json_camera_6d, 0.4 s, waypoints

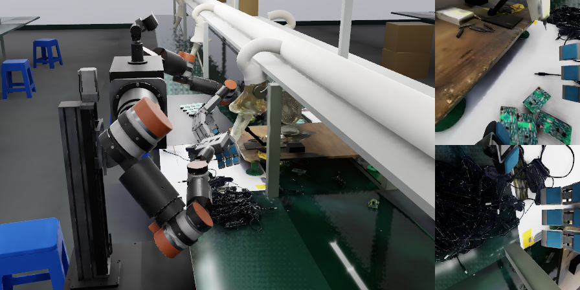R -6 98 1845, 29 89 36, -68 45 -57, 53, tips -101 -59 140, -108 -125 141, -84 -144 139, -57 -160 136. L -15 -54 2347, 62 79 6, -24 26 -94, 101, tips -102 48 144, -133 169 142, -104 183 141, -72 194 139. Camera 838, 0 -94 -34
{"right": {"position": [-0.006, 0.098, 1.845], "rotation": [0.669, 0.082, -0.739, -0.685, 0.454, -0.570], "gripper": 0.053, "thumb": [-0.101, -0.059, 0.140], "index": [-0.108, -0.125, 0.141], "middle": [-0.084, -0.144, 0.139], "ring": [-0.057, -0.160, 0.136]}, "left": {"position": [-0.015, -0.054, 2.347], "rotation": [0.751, -0.562, -0.347, -0.238, 0.260, -0.936], "gripper": 0.101, "thumb": [-0.102, 0.048, 0.144], "index": [-0.133, 0.169, 0.142], "middle": [-0.104, 0.183, 0.141], "ring": [-0.072, 0.194, 0.139]}}

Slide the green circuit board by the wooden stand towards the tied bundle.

{"right": {"position": [-0.006, 0.098, 1.845], "rotation": [0.663, 0.085, -0.744, -0.691, 0.453, -0.564], "gripper": 0.054, "thumb": [-0.100, -0.059, 0.140], "index": [-0.107, -0.123, 0.141], "middle": [-0.083, -0.143, 0.138], "ring": [-0.056, -0.159, 0.135]}, "left": {"position": [-0.008, -0.063, 2.370], "rotation": [0.763, -0.582, -0.281, -0.134, 0.282, -0.950], "gripper": 0.118, "thumb": [-0.103, 0.045, 0.145], "index": [-0.140, 0.180, 0.140], "middle": [-0.110, 0.194, 0.139], "ring": [-0.078, 0.206, 0.138]}}
